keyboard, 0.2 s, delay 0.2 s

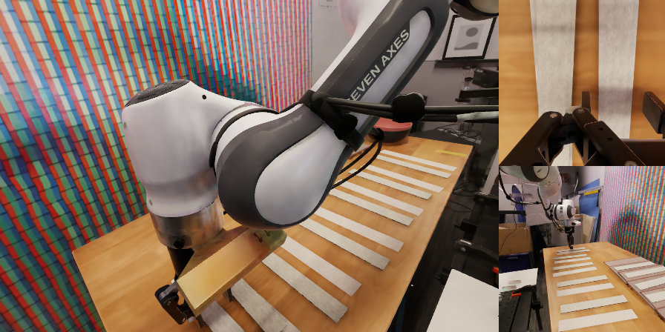R -92 371 258, 1 100 1, -73 2 -68, 49. Camera 396, -4 43 90, 100 9 0

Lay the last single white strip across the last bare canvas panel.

> f5 x1
